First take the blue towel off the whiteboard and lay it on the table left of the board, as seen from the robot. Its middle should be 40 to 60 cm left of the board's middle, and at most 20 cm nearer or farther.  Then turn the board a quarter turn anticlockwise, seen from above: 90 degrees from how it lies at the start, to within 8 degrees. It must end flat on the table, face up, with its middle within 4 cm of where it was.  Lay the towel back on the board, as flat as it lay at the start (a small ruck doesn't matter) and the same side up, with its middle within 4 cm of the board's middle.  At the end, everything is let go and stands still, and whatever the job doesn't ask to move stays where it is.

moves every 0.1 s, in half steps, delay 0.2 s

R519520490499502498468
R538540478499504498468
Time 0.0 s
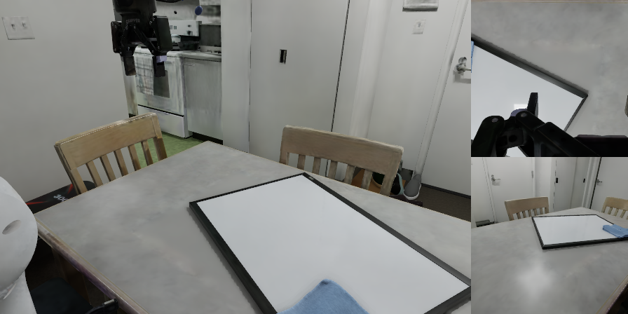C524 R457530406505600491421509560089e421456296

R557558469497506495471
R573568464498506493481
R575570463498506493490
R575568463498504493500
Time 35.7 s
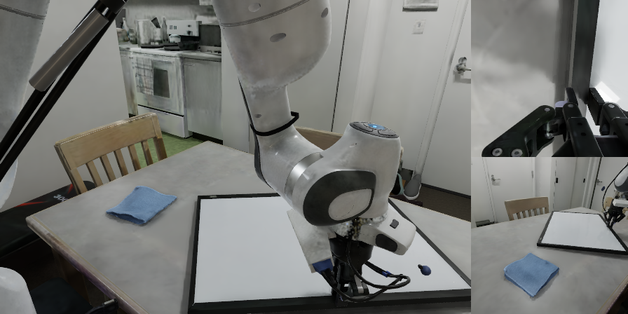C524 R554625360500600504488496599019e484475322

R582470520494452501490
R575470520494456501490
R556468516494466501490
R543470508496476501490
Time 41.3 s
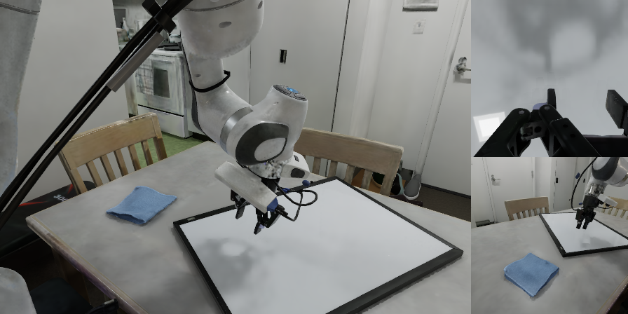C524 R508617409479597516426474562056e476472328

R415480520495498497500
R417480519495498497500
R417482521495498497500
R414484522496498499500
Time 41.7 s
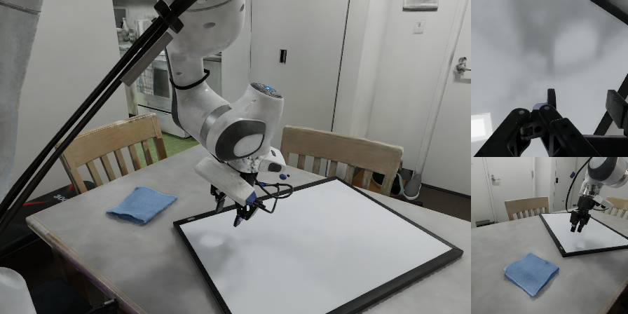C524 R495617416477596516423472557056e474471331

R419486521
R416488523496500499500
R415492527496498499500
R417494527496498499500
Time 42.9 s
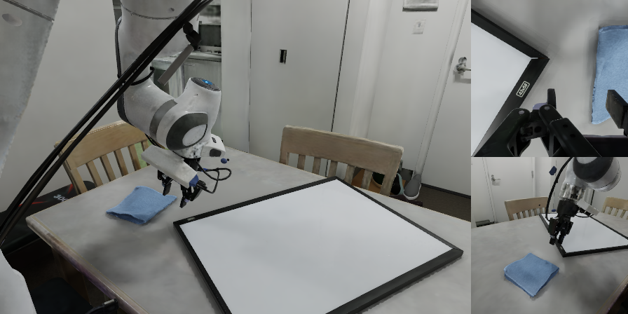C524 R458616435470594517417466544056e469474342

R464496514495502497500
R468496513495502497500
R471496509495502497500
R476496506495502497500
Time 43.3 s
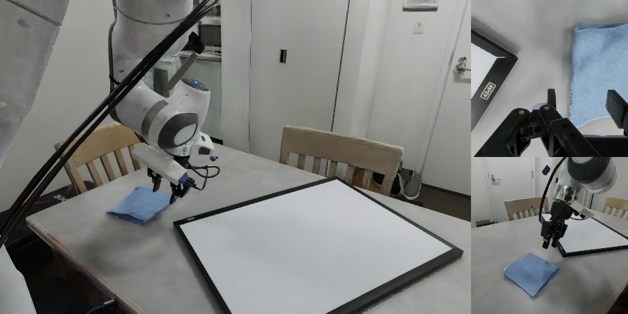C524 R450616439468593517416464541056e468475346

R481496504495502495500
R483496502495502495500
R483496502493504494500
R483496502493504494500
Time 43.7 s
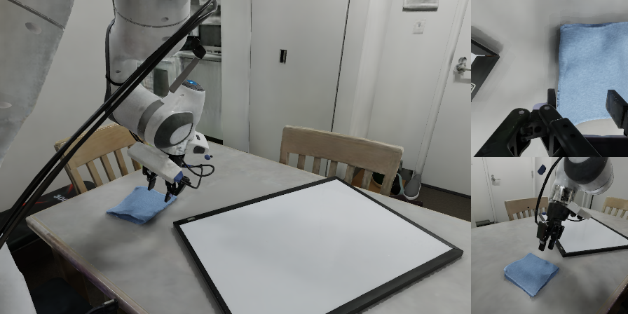C524 R446617442467593517416463540056e468476347

R485496501493504494500
R493496496493504494500
R498496493493504494500
R502496490494504492500
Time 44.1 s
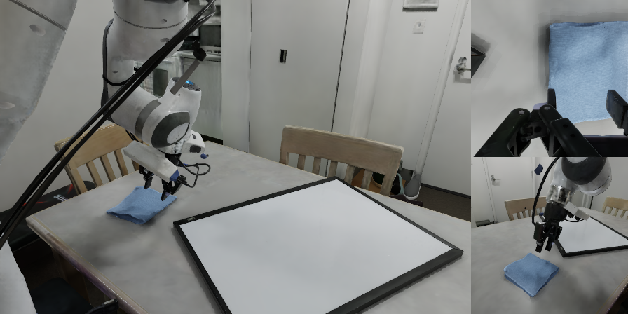C524 R443617444466593517416462539056e467477349

R502496490494504492500
R503496488494504492500
R503496488494504492500
R505496489493504494500
R505494489495504495500
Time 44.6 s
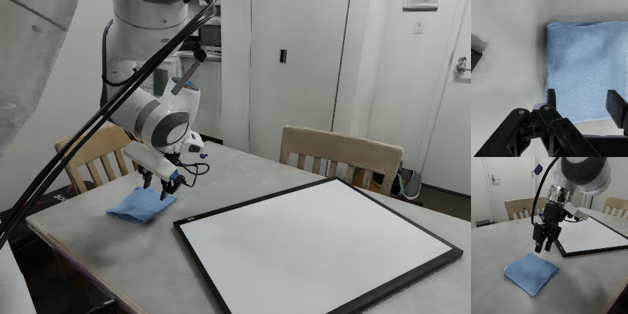C524 R443617444467593517416463539056e467477349

R506492491495504497500
R506490491
R504492491
R502496490
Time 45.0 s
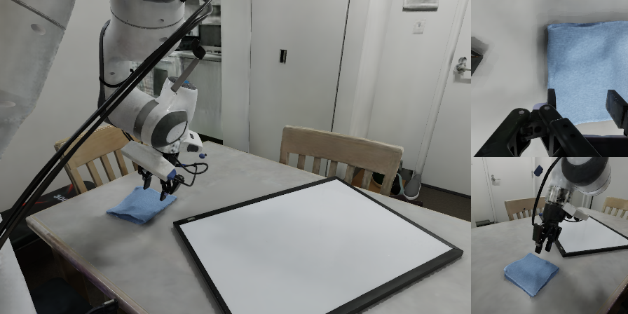C524 R443617444469594516416465541056e466477349

R500500492
R498502493
R497504495
R497504497
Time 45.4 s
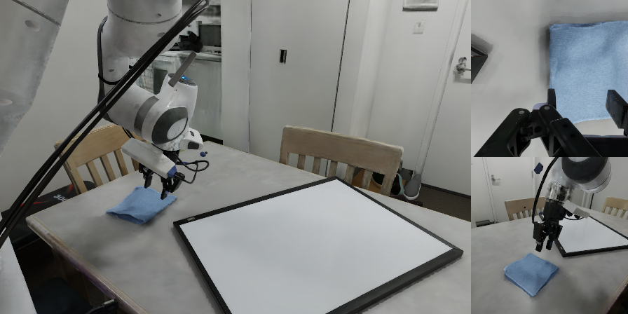C524 R444616443469594515416466542056e465476349

hold
hold
hold
hold
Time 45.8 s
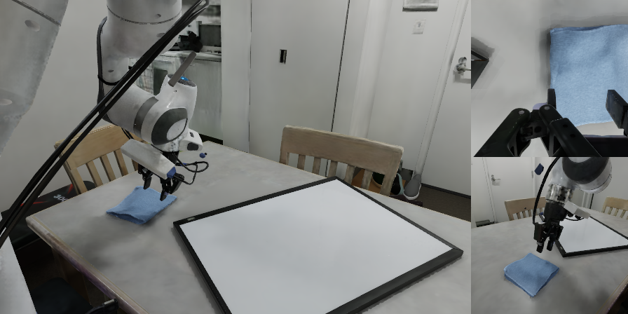C524 R444616442469594514416466542056e465476349

R503520505502500500500
R504534509
R505546512504498501500
R503552515
R501550521506498501500
R501544523506498501500
R500538525506498501500
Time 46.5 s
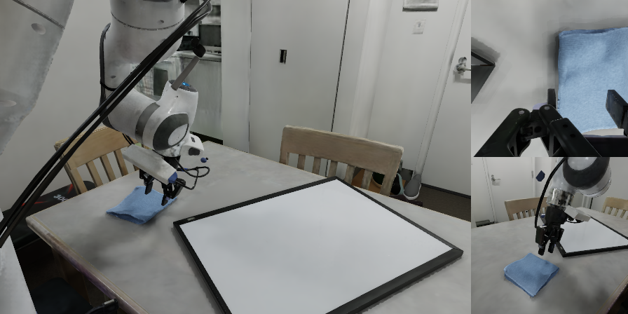C524 R445620441470594513415467542056e466477350

R500534525506498501500
R500532525506498501500
R501532523506498501500
R499530522506498501500
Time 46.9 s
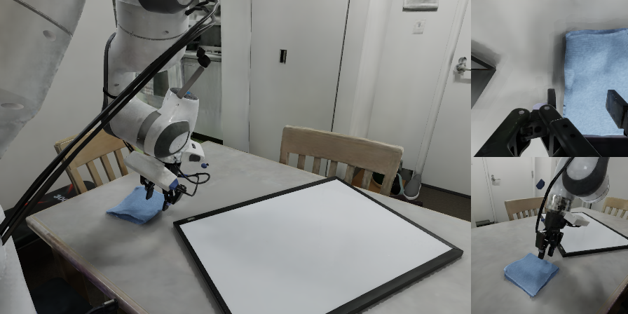C524 R445624441470594513416467542056e467480352

R499526520506496501500
R499520520506496501500
R501516521506498501500
R501514521506498501500
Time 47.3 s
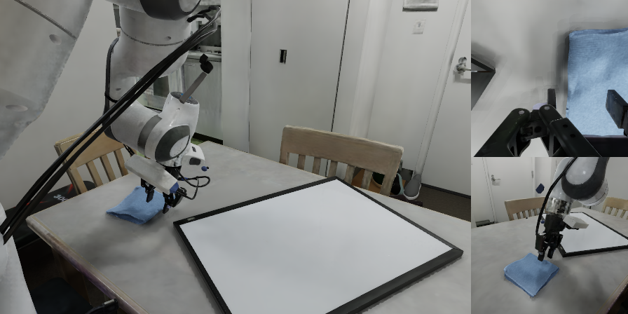C524 R445626441469594513416467542056e468482354

R501514521506498501500
R500514516
R499512512
R501506506
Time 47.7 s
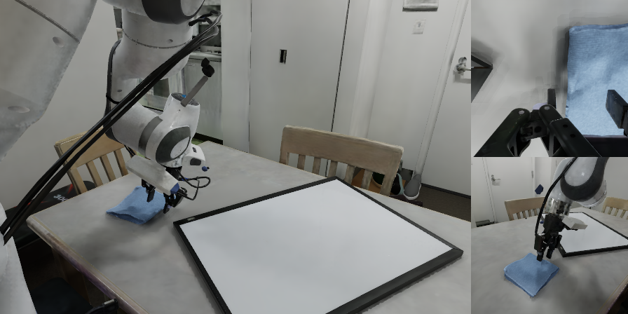C524 R445627443469594515416466542056e469483354

hold
hold
R500494498
R499496496
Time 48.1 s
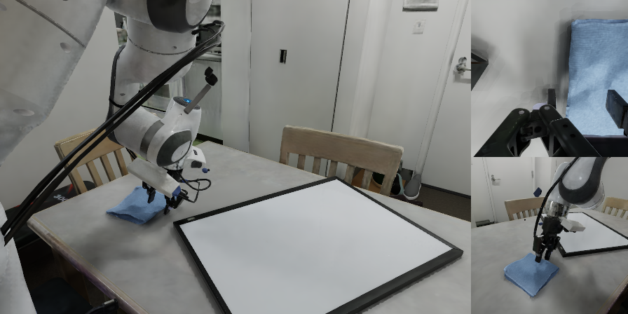C524 R445629444468594515416465540056e470485356

R499496496
R499496496
R499496496
R499496496
R499496496
R499496496
R499496496500500498460
R501496496500500498460
R501496496500500498460
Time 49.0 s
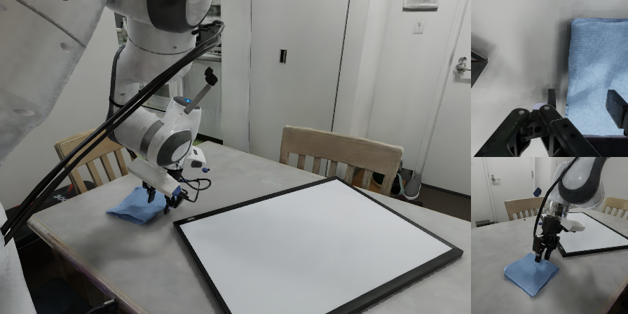C524 R445629445468594516416465540055e470485356

R501496496498500500460
R501496496498500500466
R500498498498500500475
R500500498498500500485
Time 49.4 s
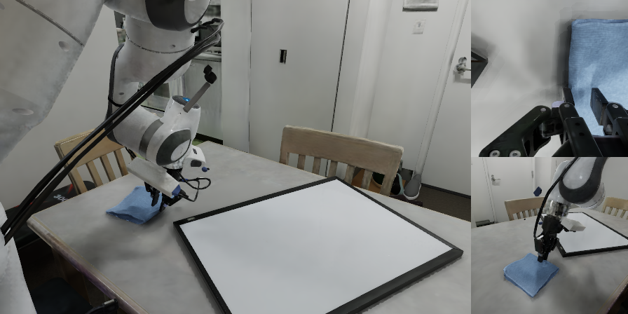C524 R445628444469594516415465540025e469484355

R500500498498500500492
R500500498498500500492
R500500498498500500492
hold
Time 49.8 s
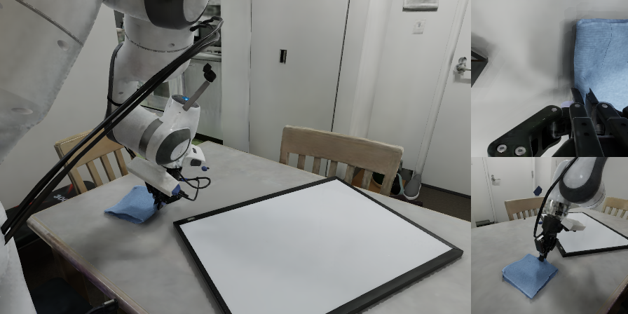C524 R445628444469594516415465540009e469484355

hold
R514466495
R529432493
R541400491
R546380489
R545372484501500504492
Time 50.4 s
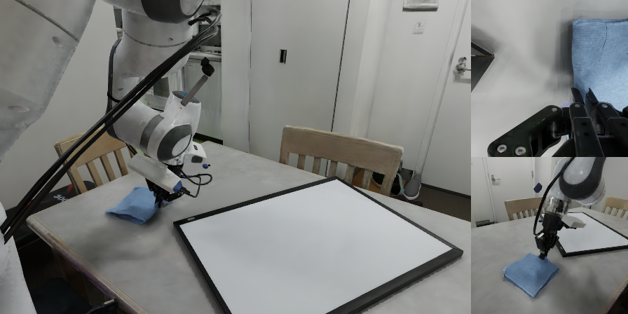C524 R447624444470594514414467539009e468481353

R542374481
R540378481503496505492
R540380481503496503492
R539382483503494503492
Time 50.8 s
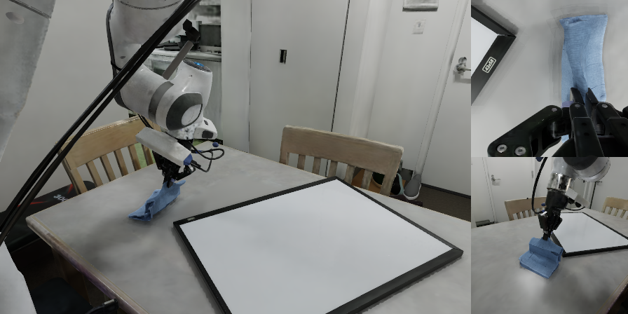C524 R454607443470594514415467541009e464472343

R538380487505494503492
R526412494505494503492
R512444503507496504492
R501474506507496506492
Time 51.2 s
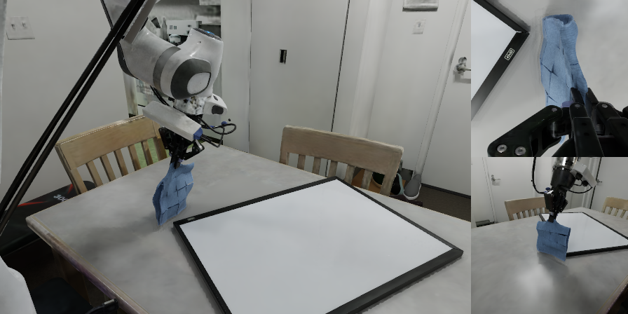C524 R461590440471595513414468541009e458465334

R493490511506496508492
R494496509506496508492
R496496509506496508492
R496498509504496507492
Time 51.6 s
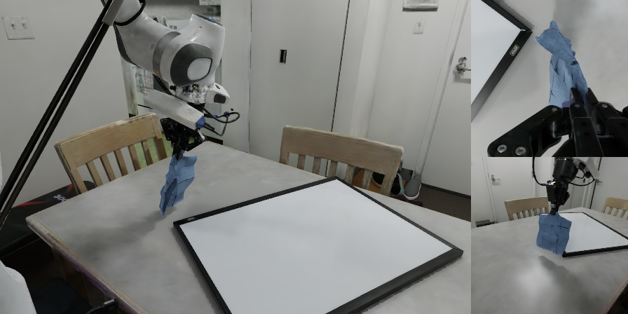C524 R462586439472595513414469540009e455463332

R498500508503498505492
R498502508
R498502508
R498500508
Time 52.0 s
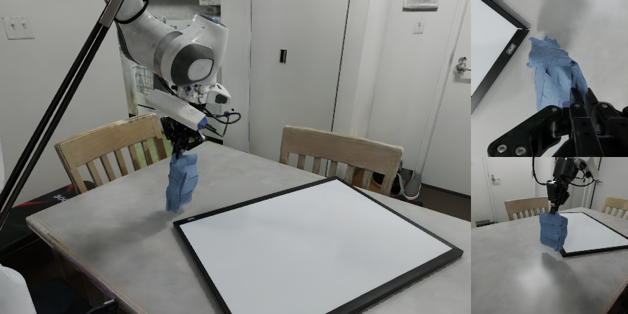C524 R462585439469594514414466539009e455463331

R500498508
R500498508
R501498504
hold
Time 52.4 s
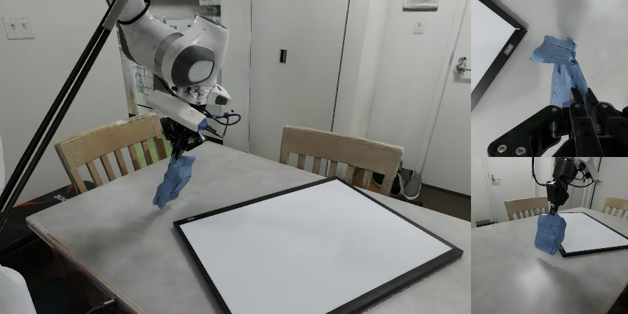C524 R462585440468594514414465538009e456463332

hold
R531502493
R559504487
R578504482500498500492
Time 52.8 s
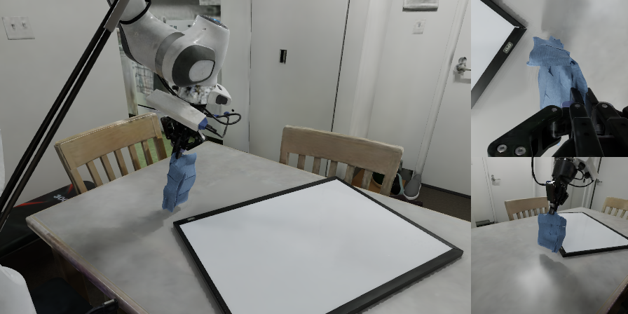C524 R462585440468594515414465538009e457463332

R594506478
R598508477
R594508478498494500492
R594510478496494499492
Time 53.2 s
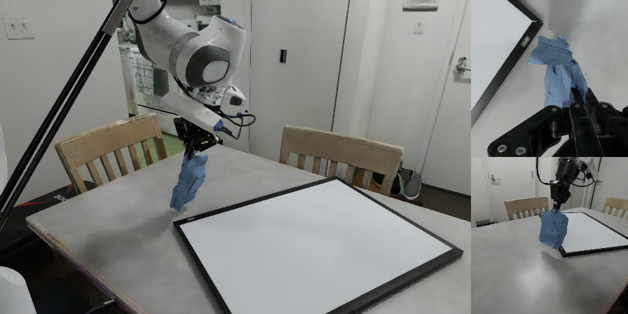C524 R472585439468593516415464538009e459464331

R594510476497494497492
R590510477497494497492
R591512475496494499492
R593514473496494499492
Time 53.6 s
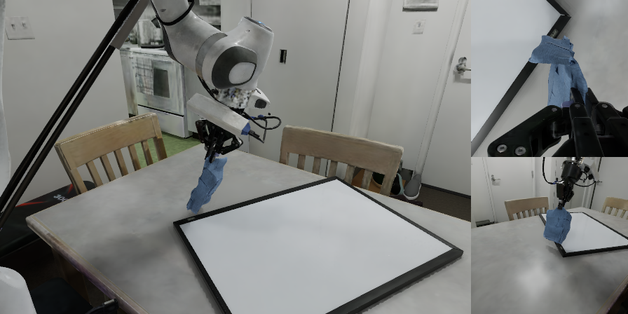C524 R486586436468593516414464537009e464466330

R591516475496494499492
R591520471496494499492
R592524469
R586526469
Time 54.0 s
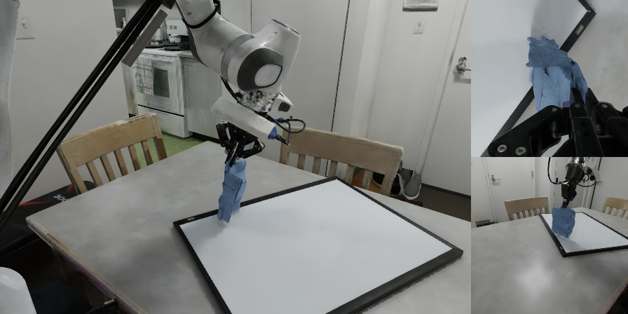C524 R499587432468593516414464536009e470468330

R586528467
R587532465
R580530466
R583532464
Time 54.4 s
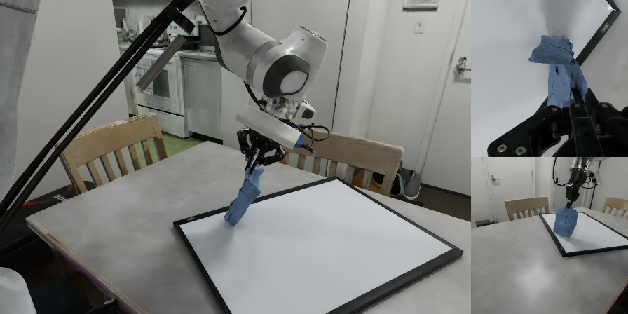C524 R512590428467593515414464536009e476471330

R585534463
R581532464
R583536464
R585538463
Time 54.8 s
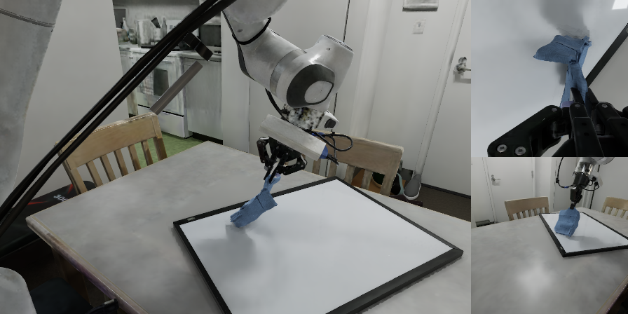C524 R523594423467593515414464536009e481475329

R580538466
R580544466
R580550466
R574548468
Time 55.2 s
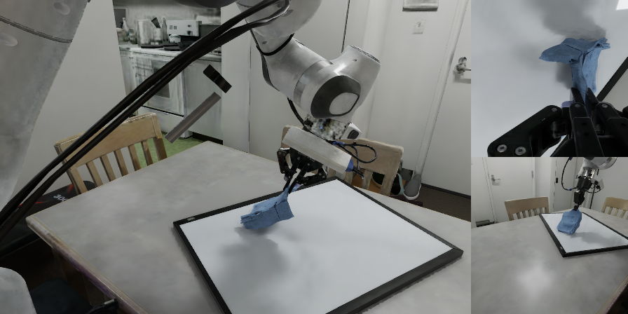C524 R535599419467593516414464536009e487480329

R574556468
R575560469
R566556473
R564560472
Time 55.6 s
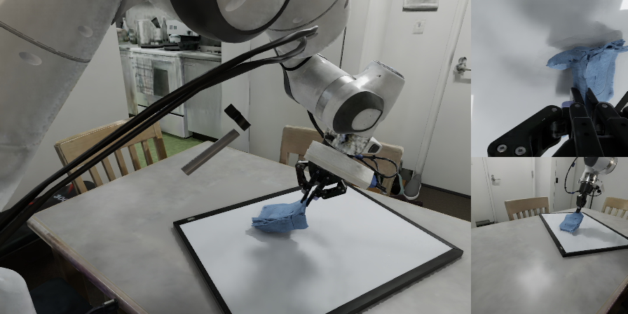C524 R544604415467593516414464536009e492485329

R560562473
R558560475497496497492
R542544481497496497492
R537538484495496497492
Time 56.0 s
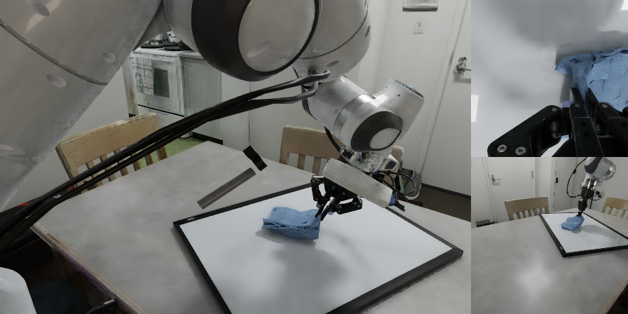C524 R554613411467593516414464536009e498493329

R532532485495496497492
R530530485495496497492
R527530484494496499492
R522528485494496499492
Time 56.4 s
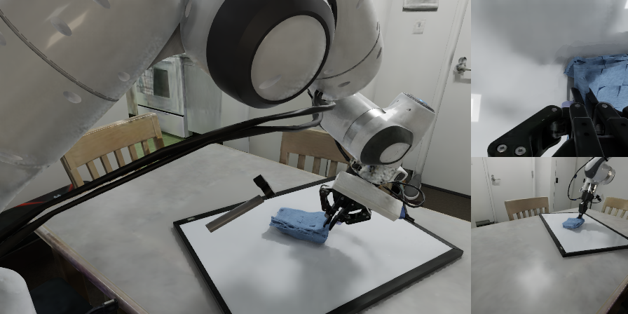C524 R559618409467593517414463536009e501499329

R520526484492496498492
R520524486493496496492
R520524486493496496492
R518524484493494496492
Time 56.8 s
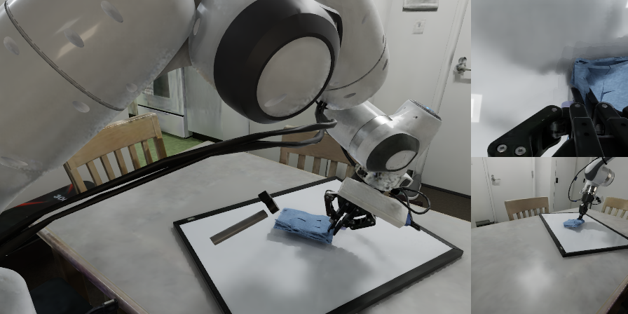C524 R561621408467593517414463536009e503502330

R516522485493494496492
R512518486493494496492
R509516488493496496492
R507514487493496496492
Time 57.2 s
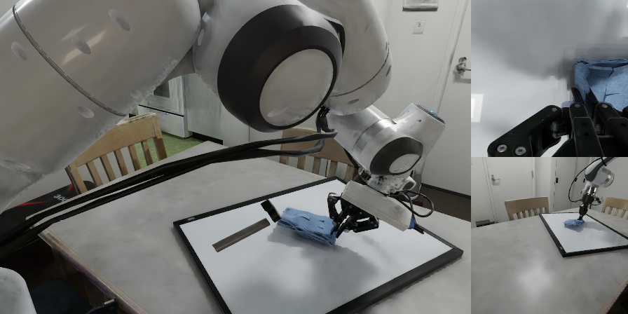C524 R563623408467593517414463536009e503504330

R505514487493496496492
R505514487493496496492
R503514488493496496492
R502512492494498499492
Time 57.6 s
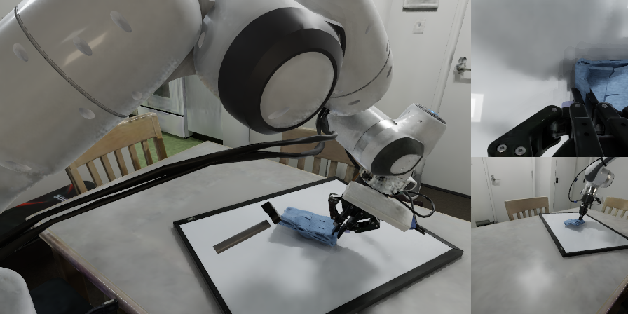C524 R564623408467593517414463536009e504504330

R499510496
R499508498
R499506498
R499506498
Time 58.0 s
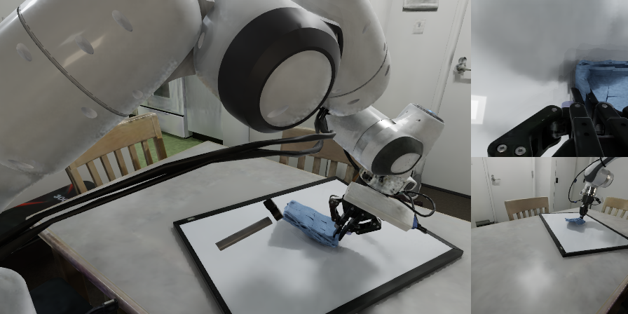C524 R564624407468594514413465535009e503504331

R498506500
R498504500
R498504500
R498502500
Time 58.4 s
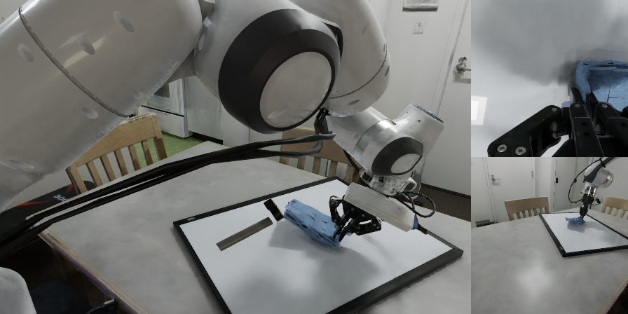C524 R565624406468594514413465535009e503505331

hold
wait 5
R498494500500500500540
R498484500500500500540
R504442491500500500540
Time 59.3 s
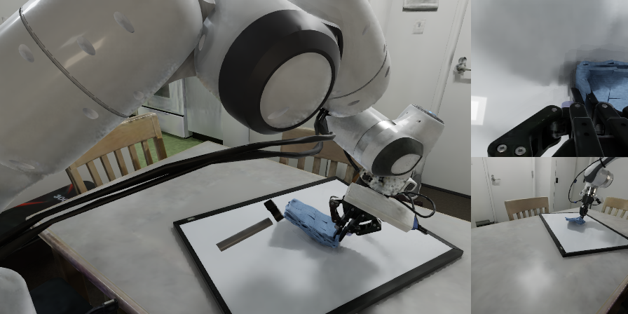C524 R565624406468594514413465535009e504505331

R510400484500500500540
R506362466500502500540
R500332451502502499533
R491358459502502499524
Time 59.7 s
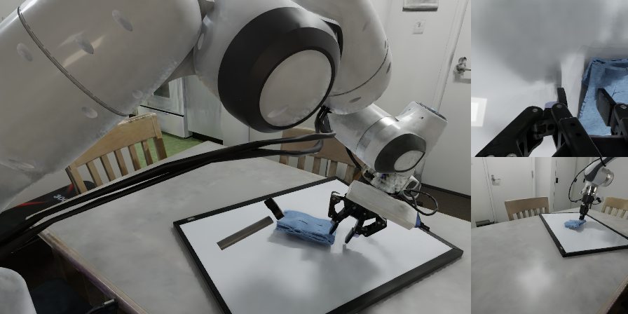C524 R565623406468594513413465535037e503504331

R472358454504502501515
R456360450505500503506
R456392462505500503500
R463418475508498502500
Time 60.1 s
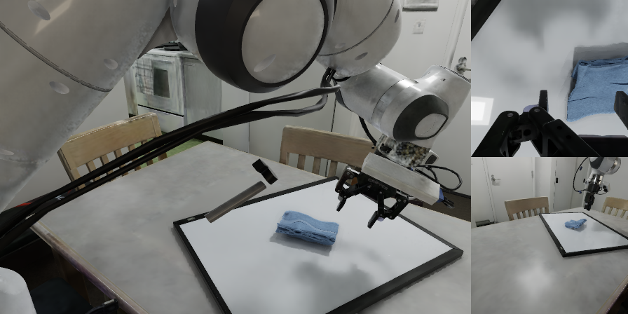C524 R569606399469595511413467536071e500495327

R468446488508498502500
R469466499508498502500
R472472504508498502500
R476470505508498502500
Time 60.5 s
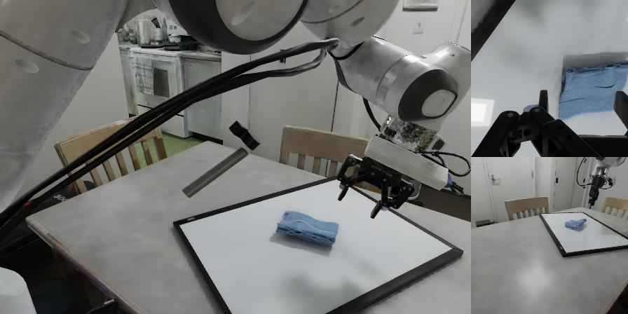C524 R567596394469594510413467537071e496487324

R483470502508498500500
R490474500
R495486497
hold
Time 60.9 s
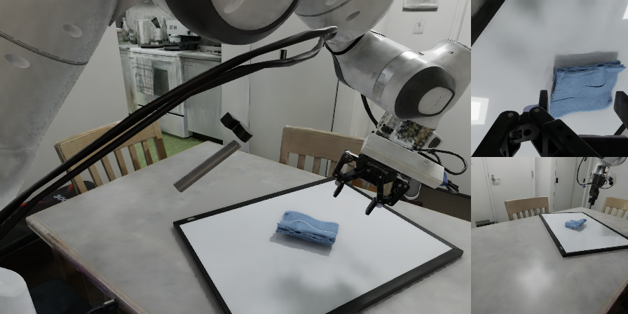C524 R564593395467594513413465535071e494485323

R501506502
R503510505
R505508505
R505504505
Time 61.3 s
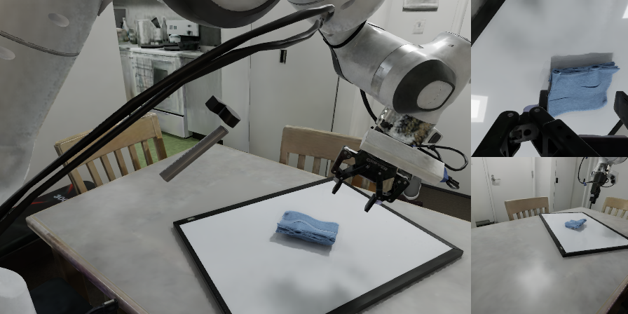C524 R563591394468594513413465535071e493483322

R507502506
R505502505
R505502505
R505502505
R505502505
R505502505
R505502505
R503502503
hold
